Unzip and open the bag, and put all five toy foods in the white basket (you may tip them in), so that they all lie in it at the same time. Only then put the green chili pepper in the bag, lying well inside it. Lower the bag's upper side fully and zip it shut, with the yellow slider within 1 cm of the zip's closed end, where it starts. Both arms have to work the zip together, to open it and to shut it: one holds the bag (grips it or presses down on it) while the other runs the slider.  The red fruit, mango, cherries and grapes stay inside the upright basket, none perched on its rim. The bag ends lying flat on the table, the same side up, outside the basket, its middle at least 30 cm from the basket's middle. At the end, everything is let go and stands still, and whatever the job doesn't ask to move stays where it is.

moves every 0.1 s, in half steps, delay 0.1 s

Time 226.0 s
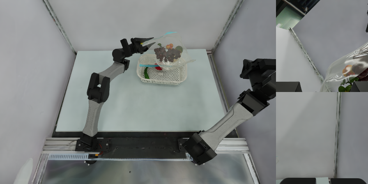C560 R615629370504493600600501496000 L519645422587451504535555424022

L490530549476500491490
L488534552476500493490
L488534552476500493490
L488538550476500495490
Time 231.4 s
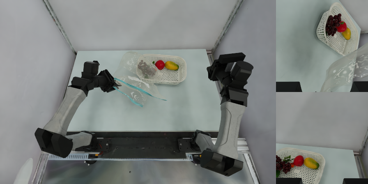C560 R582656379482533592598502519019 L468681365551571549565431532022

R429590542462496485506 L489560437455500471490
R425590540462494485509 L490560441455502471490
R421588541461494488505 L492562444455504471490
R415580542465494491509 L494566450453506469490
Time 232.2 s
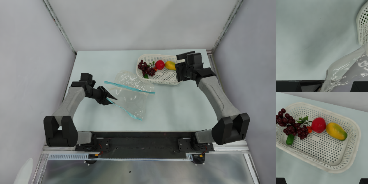C560 R555688389476573565595502533038 L462702353565574515548444567022

R462506524 L497548458459506470490
R485482515 L502526469477506476490
R486474519509500502500 L506510478492504483490
R487480515506500501500 L507498484499504488490
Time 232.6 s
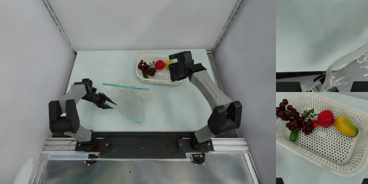C560 R550693391476578558594504534040 L460709349573568500543454577022

R487482515506500501500 L507498484500502490490
R486486513 L505500485500502492490
R491496506 L505500485498502492490
R495500503 L504500489
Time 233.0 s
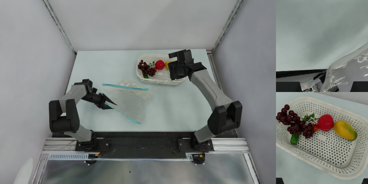C560 R548691392476576560594503534040 L461709348575566499543453577022

R496500503 L503500493
R498500502 L501500496
R498498502
hold
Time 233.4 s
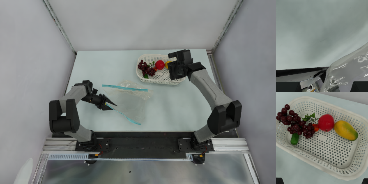C560 R548691392476576560594503534040 L461709347576565499542452577022

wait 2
L500528500
L500556500
L500572498
L500574498
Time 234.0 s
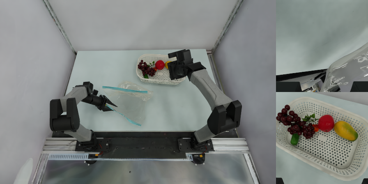C560 R548691392476576560594503534040 L461716347576565499542451577022

L500556498
L500542500
L498524502
L499512504
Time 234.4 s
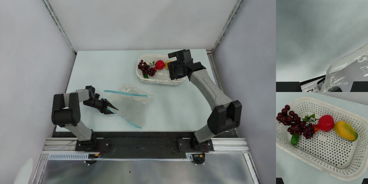C560 R548691392476576560594503534040 L461723347576565498542453577022

L499506504500500502514
L499506504500500502509
L499506504502500502508
L499506504
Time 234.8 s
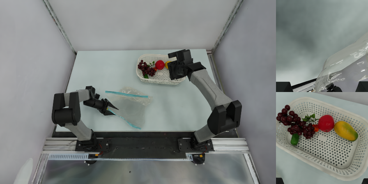C560 R548691392476576560594503534040 L461724347576565498542453577030

L498506502
L500504500
hold
hold
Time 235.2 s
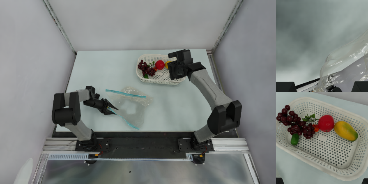C560 R548691392476576560594503534040 L461724347576565499542452577029

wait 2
L496500499498500502509
L494498499498500502509
L480484500498500502505
L465472501
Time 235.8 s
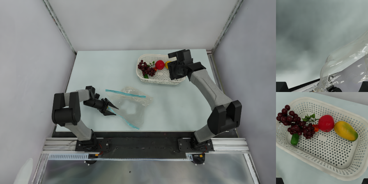C560 R548691392476576560594503534040 L461724346576565498542454578039

L457462509506502501500
L453456520515504501500
L444446518517504503500
L435440514517506503500
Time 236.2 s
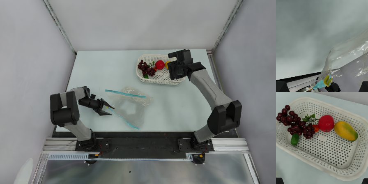C560 R548691392476576560594503534040 L455718345577564496539457581039

L440454507533514511500
L449472501550524522500
L462482494561534530500
L468484494567538535500
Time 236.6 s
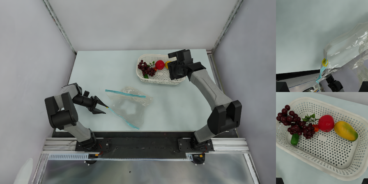C560 R548691392476576560594503534040 L446712345573568501547448571039

R480510521504484501506 L472488496569538537500
R457518540506468501506 L474490493569538539500
R443530549508456498510 L477496487567540539500
R434536547505448497506 L481500477561540538500
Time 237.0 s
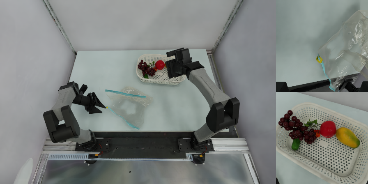C560 R544693399470573561591502542047 L442710344561578517568438540039

R432532547507444496510 L479504478561540538500
R431526549510442498506 L479504478561540538500
R431526549512442499510 L479504480561540538500
R428526548512440499506 L479502480561542538500
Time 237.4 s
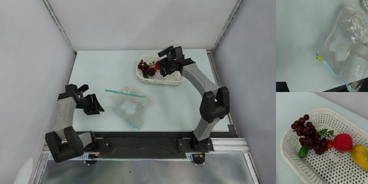C560 R533698408456571555578498563059 L440710341550580533583445507039

R428528548510440500510 L480502482561542538500
R428528548512440499506 L480502482563542538500
R428528548512440499510 L480500484564540540500
R430530545512440499506 L480500484564540540500
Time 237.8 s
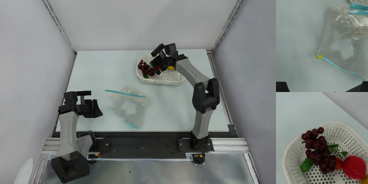C560 R523702418443568546558494581070 L437711337543575550590465474039

R452522526508456500500 L481498486563540538500
R475516505504472501500 L485498485563542536500
R490506492502484500500 L496496491544536525500
R494500493500490500500 L506494501530530516500
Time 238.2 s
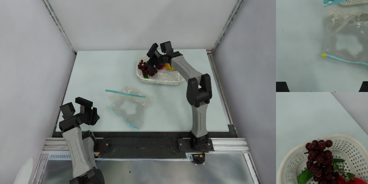C560 R517705422436566539545491589074 L433711334537566565590493456039

R496502493498492500500 L511492504516520507500
R496504493498494500500 L510494500509512502500
R497508495 L508496498506508501500
R499508494 L508496498504506499500
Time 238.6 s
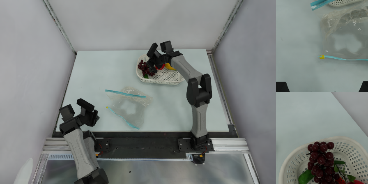C560 R517704422435566538542490590074 L434710335540564566586499449039

R499508496 L505498497
R501508496 L504498497
R500508498
R502506498
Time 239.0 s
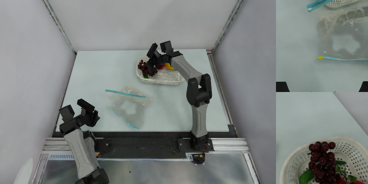C560 R517704422435566537542491590074 L434710335542562566585499447039

R502506498
R500506498
R502506498
R502506498
R502504498
R502506498
R502506498
R502506498
R502504498
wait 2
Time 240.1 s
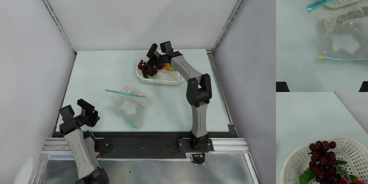C560 R517705421435567536542491591074 L434710335542562566585499447039

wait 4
R481502508
R461506516498498500500
R448508525
R445500530
R460490531
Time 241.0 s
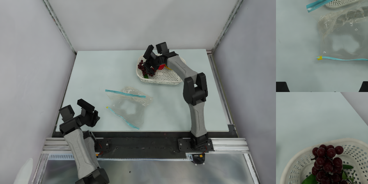C560 R509710422434568532539494592074 L434710335542562566585499447039

R474486530504504501500
R481490528504504501500
R483496528504504501500
R481500526504504501500
